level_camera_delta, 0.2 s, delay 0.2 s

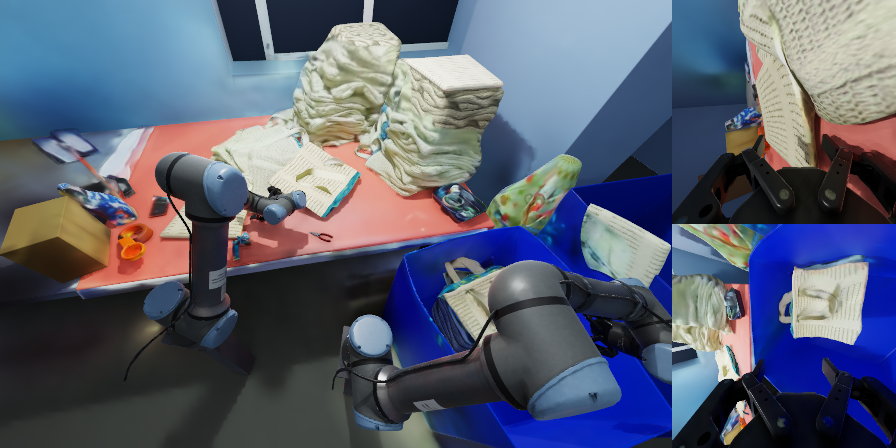R 719 817 285, -27 72 64, 28 69 -67, 87. L -417 916 809, -89 42 18, 42 91 -8, 87. Camera 980, 0 78 63, 100 0 0

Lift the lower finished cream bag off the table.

R500500500500500500501 L500505500500500500501
